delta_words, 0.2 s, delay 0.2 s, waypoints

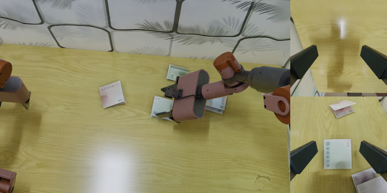R 57 1122 439, -63 76 13, 20 0 98, 78. L -399 1094 424, 0 100 1, 100 0 -8, 78. Camera 1175, 0 93 38, 100 0 0

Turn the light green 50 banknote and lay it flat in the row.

R left 4 down 26 near 4 tipaway 0 L right 0 tipaway 0
